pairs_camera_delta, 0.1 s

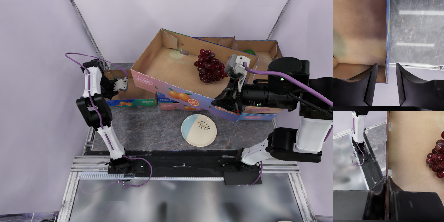R 152 -31 520, -81 -11 58, 42 -80 44, 3. L -329 -98 995, 26 39 88, 0 91 -41, 36. Camera 955, -5 -49 -87

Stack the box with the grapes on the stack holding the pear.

R: position x=+6 y=-7 z=+3 rotation rx=+0.6 ry=+1.5 rz=+2.5 grip=-3 | L: position x=+10 y=+13 z=+2 rotation rx=-4.3 ry=+2.3 rz=-1.1 grip=-1
